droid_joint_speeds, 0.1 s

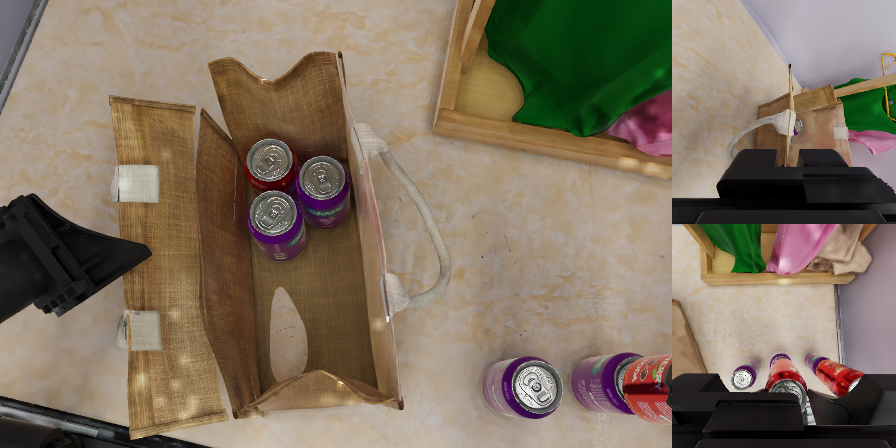R joints 2 73 86 -81 6 3, 220 -312 241, 37 -9 -93, -6 -100 7, 63. L joints 2 43 43 -37 25 -48, 231 214 208, 75 -38 -54, 24 -60 76, 2. Camera 147 -3 762, 27 6 -96, 22 -98 0

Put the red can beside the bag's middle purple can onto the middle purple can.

[0.00, 0.00, 0.00, -0.01, 0.00, 0.01, 0.69, 0.00, 0.00, 0.00, 0.00, 0.00, 0.00, 1.00]
